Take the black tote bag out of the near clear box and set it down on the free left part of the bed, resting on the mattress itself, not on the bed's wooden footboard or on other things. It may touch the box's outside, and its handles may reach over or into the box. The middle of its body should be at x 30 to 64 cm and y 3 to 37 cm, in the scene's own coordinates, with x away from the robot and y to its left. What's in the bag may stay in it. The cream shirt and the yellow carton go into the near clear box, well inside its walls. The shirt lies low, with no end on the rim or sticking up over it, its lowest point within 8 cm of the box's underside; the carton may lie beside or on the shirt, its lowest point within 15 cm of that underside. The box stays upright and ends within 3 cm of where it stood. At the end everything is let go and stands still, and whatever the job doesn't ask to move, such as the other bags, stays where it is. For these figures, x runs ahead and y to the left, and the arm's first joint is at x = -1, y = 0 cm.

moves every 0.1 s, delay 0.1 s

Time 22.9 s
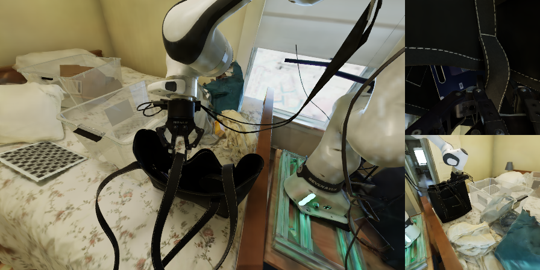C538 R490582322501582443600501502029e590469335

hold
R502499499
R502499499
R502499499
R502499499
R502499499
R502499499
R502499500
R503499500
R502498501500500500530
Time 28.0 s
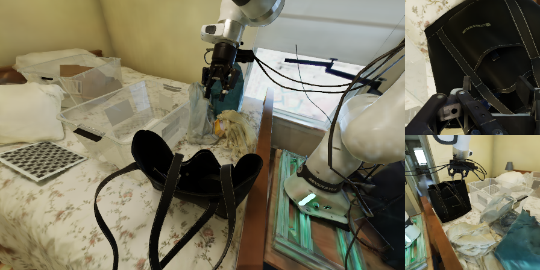C538 R514556371484590460569482430059e617466328

R521498522502516496500
R524498525502518495500
R526499529503521494500
R521499522503516496500
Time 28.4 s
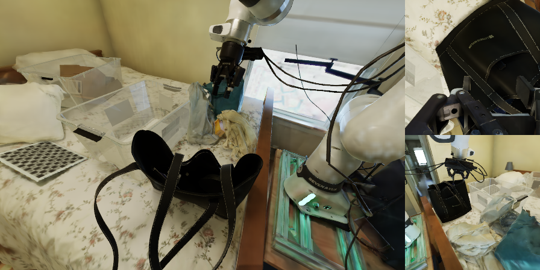C538 R520556379482592465555480419059e620466326

R523499524503518496508
R525500527503520495508
R521500522502516496506
R523500525502517495500
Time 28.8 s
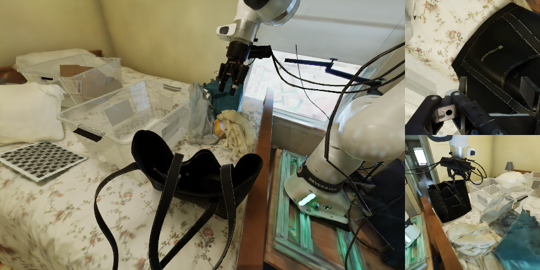C538 R527557387481594472538480409067e622466324

R525502529503520494500
R521501524502516495500
R523502526502517495508
R526503529503520495508
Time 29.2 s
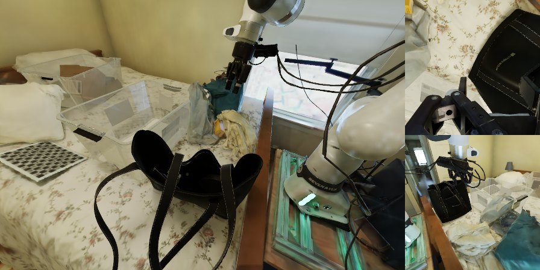C538 R533558396482596477520481404068e622467323

R522502525502517496506
R524504527502518495500
R526505530503520494500
R521504525502516495500
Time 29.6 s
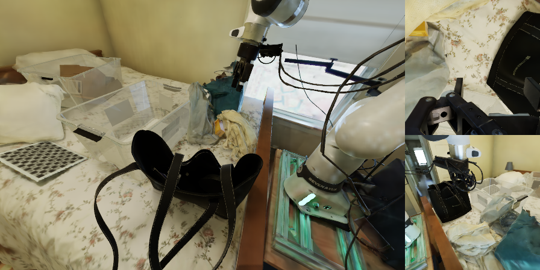C538 R540559404484597483502483401075e622467323

R521507527502518495508
R522510530503521494508
R523514533503524493510
R523518533503525492500
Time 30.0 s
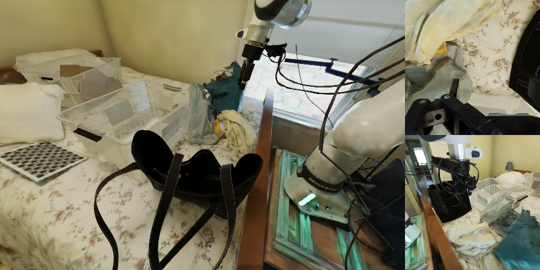C538 R546561412486599490482487403083e621466323

R521524533502523492505
R519529533502521493500
R516530530501517494500
R512536526501515494500
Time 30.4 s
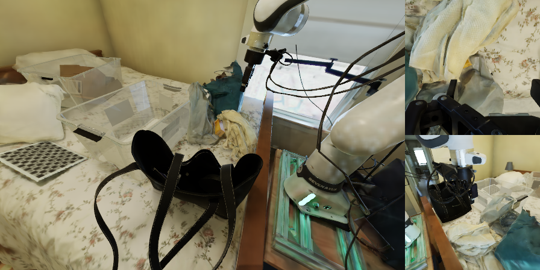C538 R553567422491599495459492409088e618466326

R508541523501515495500
R506544520501514495500
R504537515501511496500
R503533512500509496500
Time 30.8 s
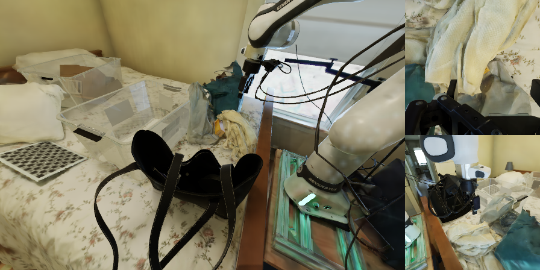C538 R555578428495600498446496416088e613466333

R502528511500508496500
R502525510501508497500
R502523509501507497500
R503520507500506497500
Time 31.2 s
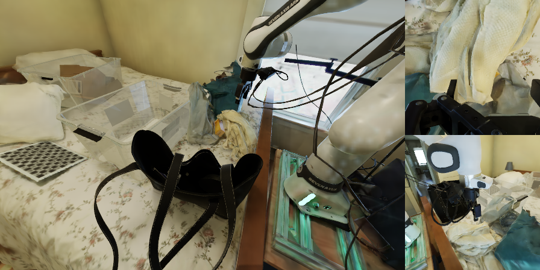C538 R556587431497600499440498420088e610466338

R503516506500505497500
R502513506500504498500
R502512506500504498500
R502512505500504498500
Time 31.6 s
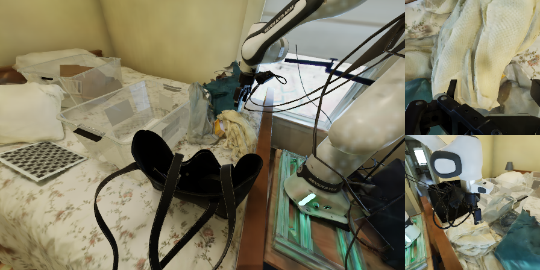C538 R556591432499600500437499423088e608466341

R502512505500504498500
R502510505500503498500
R502508504
R502505504
